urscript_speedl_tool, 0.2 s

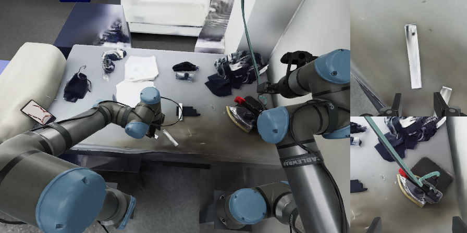R 374 584 435, 5 90 44, 99 -1 -10, 88. L -77 915 427, 0 100 -1, 56 1 83, 43. Camera 982, 2 87 49, 100 -2 0

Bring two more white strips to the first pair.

speedl(in_tool([0.000, 0.000, 0.000, 0.00, 0.00, 0.00]), a=5) # right
rq_move(0) # right
speedl(in_tool([0.009, 0.002, 0.040, 0.00, 0.00, -0.10]), a=5) # left
rq_move(174) # left
